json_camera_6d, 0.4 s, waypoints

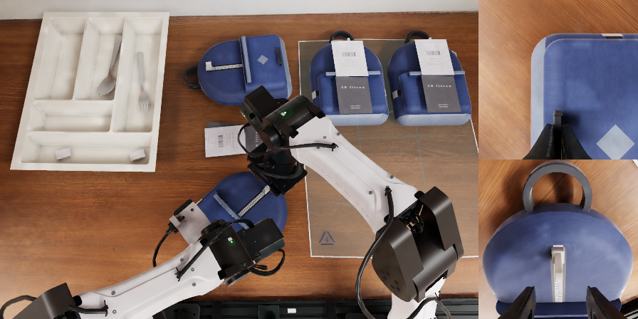R 61 50 813, -12 47 88, 68 68 -27, 36. L -70 165 799, -27 0 96, 73 -65 21, 6. Camera 896, -2 -32 -95
{"right": {"position": [0.061, 0.050, 0.813], "rotation": [0.725, -0.561, 0.399, 0.678, 0.683, -0.271], "gripper": 0.036}, "left": {"position": [-0.070, 0.165, 0.799], "rotation": [-0.624, -0.762, -0.176, 0.732, -0.648, 0.211], "gripper": 0.006}}

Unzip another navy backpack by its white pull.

{"right": {"position": [0.064, 0.059, 0.840], "rotation": [0.722, -0.567, 0.397, 0.679, 0.692, -0.246], "gripper": 0.035}, "left": {"position": [-0.070, 0.165, 0.799], "rotation": [-0.623, -0.762, -0.177, 0.732, -0.647, 0.211], "gripper": 0.000}}
